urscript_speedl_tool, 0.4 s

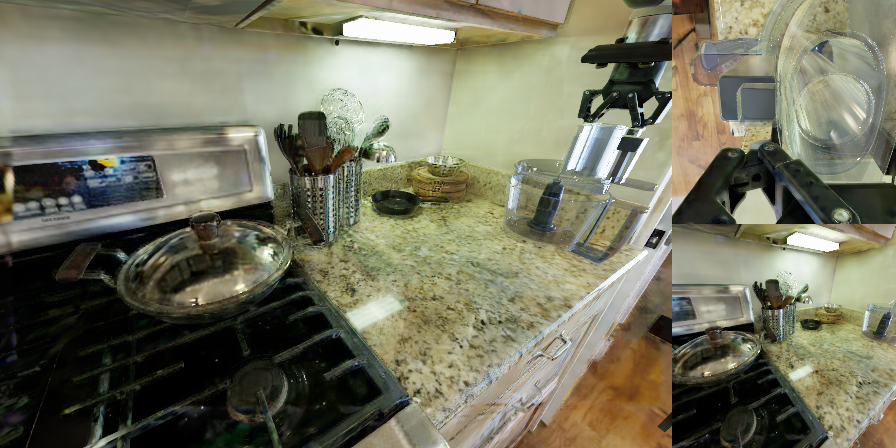R 594 109 619, 0 100 1, -47 -1 88, 65. Camera 365, 0 46 89, 100 0 0

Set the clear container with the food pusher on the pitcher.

speedl(in_tool([0.005, 0.003, 0.013, 0.00, 0.00, 0.00]), a=5)
rq_move(184)
